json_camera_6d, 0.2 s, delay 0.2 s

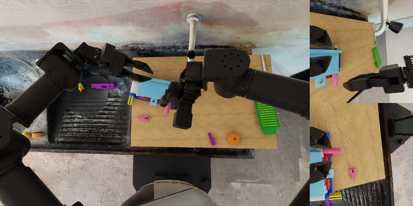R 53 14 744, -22 32 92, -96 -22 -15, 24. L -20 -108 737, 89 23 40, -22 97 -9, 18. Camera 890, -9 -12 -99
{"right": {"position": [0.053, 0.014, 0.744], "rotation": [-0.159, 0.921, -0.355, -0.963, -0.224, -0.148], "gripper": 0.024}, "left": {"position": [-0.020, -0.108, 0.737], "rotation": [0.411, 0.006, -0.912, -0.217, 0.972, -0.091], "gripper": 0.018}}

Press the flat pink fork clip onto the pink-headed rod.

{"right": {"position": [0.059, 0.011, 0.741], "rotation": [-0.160, 0.921, -0.355, -0.963, -0.225, -0.150], "gripper": 0.025}, "left": {"position": [-0.020, -0.108, 0.737], "rotation": [0.410, 0.007, -0.912, -0.219, 0.971, -0.091], "gripper": 0.018}}
